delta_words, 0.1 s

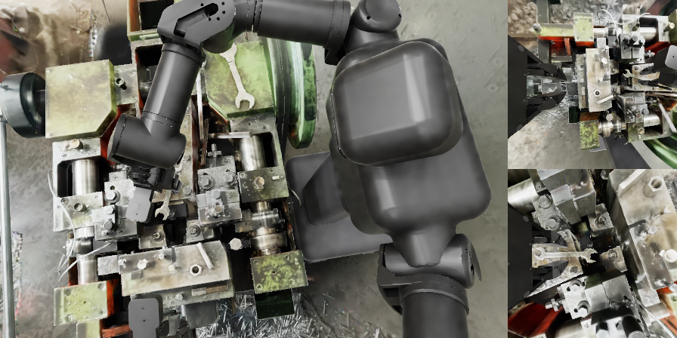R -240 917 175, -1 100 -9, -99 1 17, 32. L -170 772 -154, -1 98 21, 100 0 7, 26. Camera 913, 0 97 24, 100 0 0

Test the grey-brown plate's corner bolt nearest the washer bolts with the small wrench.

R left 1 down 1 near 1 tipaway 0 close 1 L right 0 tipaway 0 open 1
